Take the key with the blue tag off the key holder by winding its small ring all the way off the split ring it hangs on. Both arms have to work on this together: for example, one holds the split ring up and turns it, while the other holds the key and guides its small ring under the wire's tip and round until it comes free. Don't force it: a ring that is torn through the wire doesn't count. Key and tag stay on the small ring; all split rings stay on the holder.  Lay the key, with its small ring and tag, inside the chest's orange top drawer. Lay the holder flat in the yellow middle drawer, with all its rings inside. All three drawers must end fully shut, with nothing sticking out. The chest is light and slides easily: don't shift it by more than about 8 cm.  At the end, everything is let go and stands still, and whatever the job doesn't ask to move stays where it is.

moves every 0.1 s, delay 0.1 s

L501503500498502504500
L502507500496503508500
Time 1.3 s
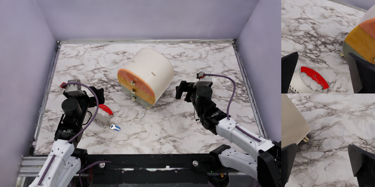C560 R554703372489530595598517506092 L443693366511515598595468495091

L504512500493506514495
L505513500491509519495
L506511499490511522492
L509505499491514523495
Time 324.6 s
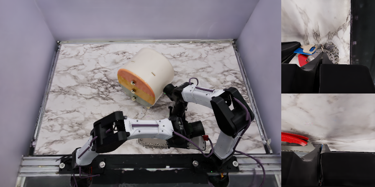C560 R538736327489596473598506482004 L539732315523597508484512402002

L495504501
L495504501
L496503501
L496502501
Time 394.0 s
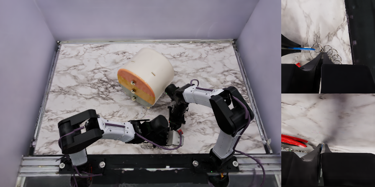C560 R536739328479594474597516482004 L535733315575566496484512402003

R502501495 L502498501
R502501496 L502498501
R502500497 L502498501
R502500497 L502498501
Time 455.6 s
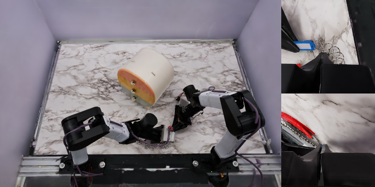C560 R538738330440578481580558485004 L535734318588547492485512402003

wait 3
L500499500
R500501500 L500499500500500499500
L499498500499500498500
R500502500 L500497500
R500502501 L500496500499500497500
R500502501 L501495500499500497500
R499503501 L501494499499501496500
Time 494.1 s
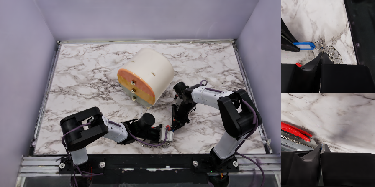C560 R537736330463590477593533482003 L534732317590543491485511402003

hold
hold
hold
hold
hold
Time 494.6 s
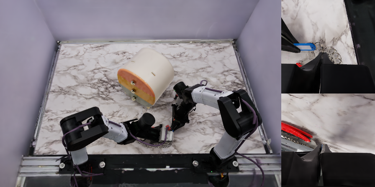C560 R537736330463590477593533482003 L534731318590543492485512402003

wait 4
R500500499
R500499498
R500499497
R500499496
R500499496
R500499497
R500499497
R500499497
R500499497
R501499497
R501499497
R501499498
R500498499
R500498500
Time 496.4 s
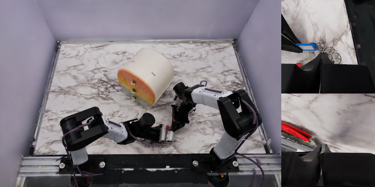C560 R537736329463590477593533482003 L534731318590543492485512402003

hold
hold
hold
hold
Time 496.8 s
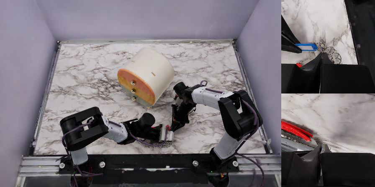C560 R537736330463590477592534482003 L534731318590543492485512402003

hold
R501499500
R503497500
R504495500
R505494500
R506495502
R506496503
R506498505
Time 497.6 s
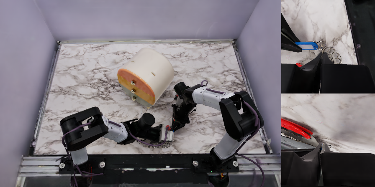C560 R538735329463590477593534483003 L534731318590543492485512402003

R506498506
R505498506
R504498505
R502498505
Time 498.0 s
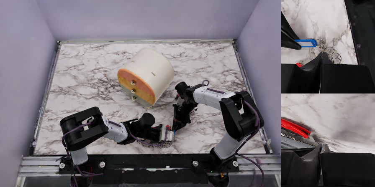C560 R539735329463590477593534482003 L534731318590543492485512402003

R502498505
R502498505
R502498505
R501498505
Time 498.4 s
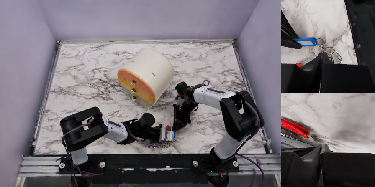C560 R539735329463590477593533482003 L534731318590543492485512402003

R500498505
R500500504
R500501502
R500502502 L499502499
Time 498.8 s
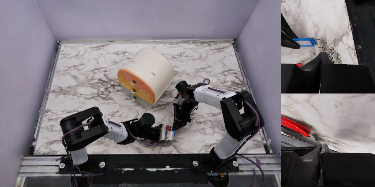C560 R539734330463590477593534483003 L535731318590542492486513402003

R500502502 L499502499
R500502502 L499502499
L499502499
L499501499
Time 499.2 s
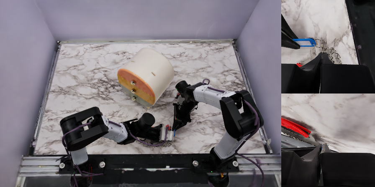C560 R539734330463590476593534483003 L535731318590542492486513402003

L499501499
L499502499
L499502499
L499502499
L499501499
hold
L499501499
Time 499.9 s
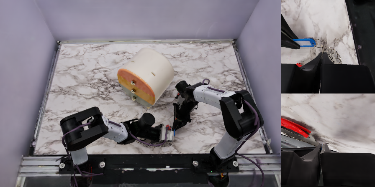C560 R539734330463590476593534483003 L535731318590542492486513402003

L499501499
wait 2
R502501500
R503502499
R504504499
R505505499
R506506498 L499501499
R507507497 L498502499
R507507497 L498502498
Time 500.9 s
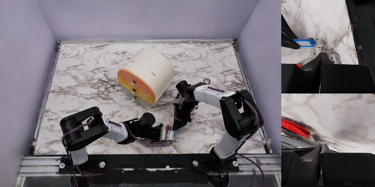C560 R540734331463590476592534482003 L535731318590542492486513402003

R506506497 L498502498
R505506496 L498502498
R505506496 L498502498
R505506496 L498502498
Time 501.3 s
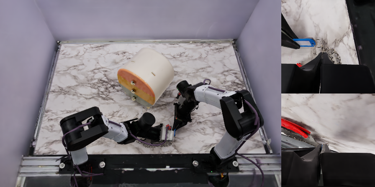C560 R540734331462589476592534481003 L535731318590542492486513402003

R505505496 L498502498
R505504497 L499501499
R505503498501498498498
R505502498501498498498
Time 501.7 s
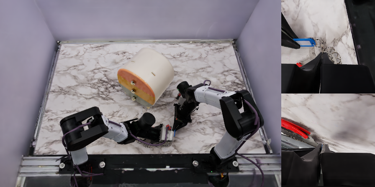C560 R540735330461589476592536481003 L535731318590543492485512402003

R505502498501498497498
R505502499
R504501500
R504501500
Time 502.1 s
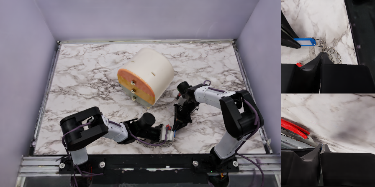C560 R540735330461589476592536482003 L535731318590543491485512402003

R504501500
R503501500
R503501500
R502500500
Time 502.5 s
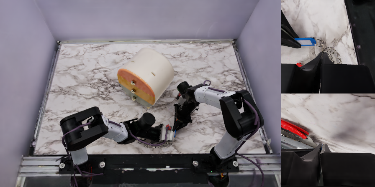C560 R540735330461589477592535483003 L535731318590542492485512402003

R502500500
R502500500
hold
hold
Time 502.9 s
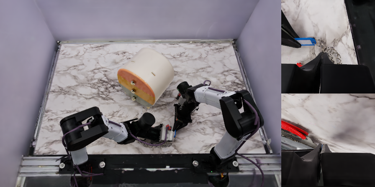C560 R540736330462589477592535483003 L535731318590542492485512402003

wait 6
R498498498
R496497498
R494496497
R492495497
R491495497
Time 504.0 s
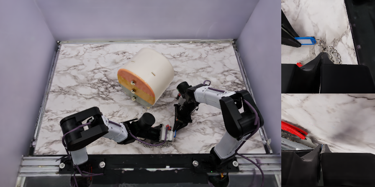C560 R541736330463590477593534484003 L535731318590542492485512402003

R489493498
R489492499499503502498
R489492499499503503498
R489491500498504504498
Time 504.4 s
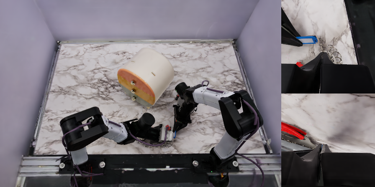C560 R541736329466591477594531486003 L534731318590543491485512402003

R489491499498503504498
R489491499499503504498
R489491499499503504498
R489491499499503504498
R490492500498502504498 L501498501
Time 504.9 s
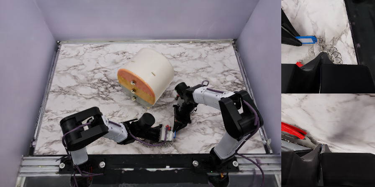C560 R540736329466591478594531485003 L534732318590543491485512402003

R491494500498502504498 L502498501
R493495500498501503498 L502497501
R493495500498501503498 L502497502
R494496500499500503498 L503496502
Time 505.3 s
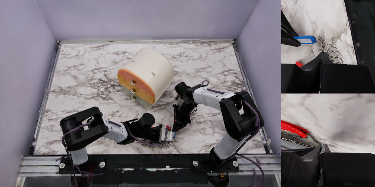C560 R540735329466591478594531483003 L534732317589544491485511402003

R495497500499500503498 L503496502
R496497501 L503497501
R496498501 L502497501
R497498501 L502497501
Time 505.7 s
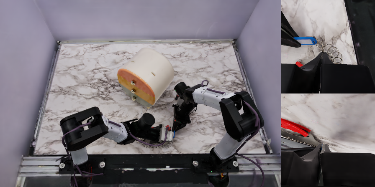C560 R539735329465591477593532483003 L534732317590544491485511402003

R497498501 L502497501
R497499501 L502497501
R498499501 L502497501
R498500501 L502498501
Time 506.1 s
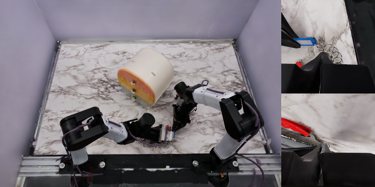C560 R539735329465591477593532483003 L534732318590543491485511402003

R498500501 L502498501
L502498501
L502498501
L502498501
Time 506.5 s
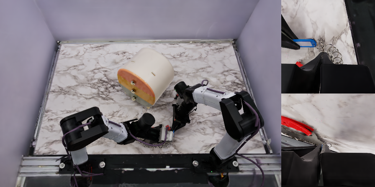C560 R538734329463590477593534483003 L534732318590543491485511402003

R501502500 L502498501
R501502500 L502498501
R502502500 L502498501
R502502500 L501498501
R502502500 L501498501
R502502500 L501498501
R502502500 L501498501
R502502500 L501498501
R502501500 L501498501
R502501500 L501498501
R502501500
R502501500
R502501500
R502501500
R502501500
R502501500
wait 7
R501500501
R501500504
R501500506
R501500507
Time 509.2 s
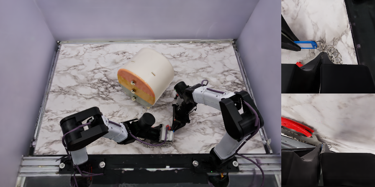C560 R538734330463590477593534483003 L534731318590543492485512402003

R499501506
R497500505
R496502504
R497504505
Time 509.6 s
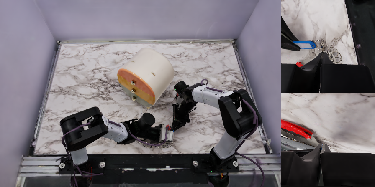C560 R538735330464590476593533483003 L535731318590543492485512402003

R499505505
R501505504
R502503503
R504501502
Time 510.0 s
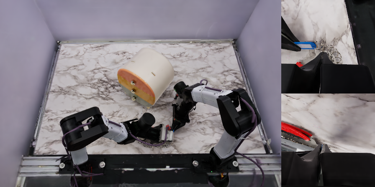C560 R538736330464590476593532482003 L535731318590543492485512402003

R503498502
R503496501
R500495501
R497494502
